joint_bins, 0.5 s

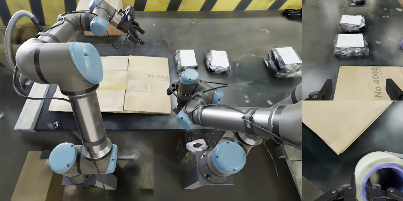R joints -42 -82 -145 -45 91 3, 300 -190 47, 0 -1 -100, 71 -70 0, 17. L joints -88 -115 -83 -70 44 89, 665 20 259, 2 -74 -68, -100 -2 -1, 88. Camera -167 -27 940, 52 1 -86, 0 -100 -1

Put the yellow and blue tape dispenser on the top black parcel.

121 156 157 73 127 115 0 128 128 128 128 128 128 255
